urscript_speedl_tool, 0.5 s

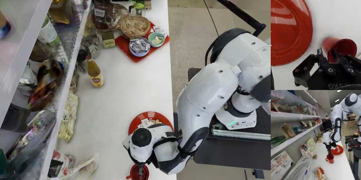R 23 946 60, 0 98 -17, 1 -17 -98, 35. Camera 1008, 0 89 45, 100 0 0

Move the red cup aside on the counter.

speedl(in_tool([-0.001, 0.001, -0.001, 0.00, 0.00, 0.00]), a=5)
rq_move(164)
